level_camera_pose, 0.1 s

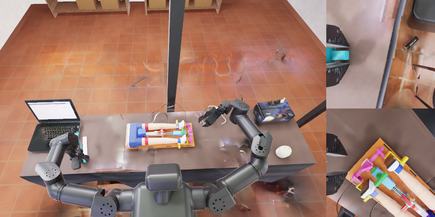R 280 1129 591, -30 95 5, -68 -25 69, 31. L -589 1322 376, 0 100 1, -97 0 -25, 32. Camera 1339, 0 84 54, 100 0 0
R570782398470595505432475569031 L353830344500600501403500475032

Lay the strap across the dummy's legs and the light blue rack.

R570782398470595505432475569030 L353831344500600501403500475030
